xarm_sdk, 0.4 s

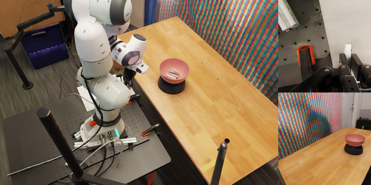R 161 198 30, -28 -3 -96, 16 98 -8, 9. Camera -118 -618 1079, 25 56 -79, 91 -41 0
arm.set_servo_cartesian([160.7, 197.7, 30.1, -175.1, -15.5, 169.4])
arm.set_gripper_position(88)

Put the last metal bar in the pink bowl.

arm.set_servo_cartesian([162.1, 191.1, 57.3, -174.8, -14.7, 169.0])
arm.set_gripper_position(2)
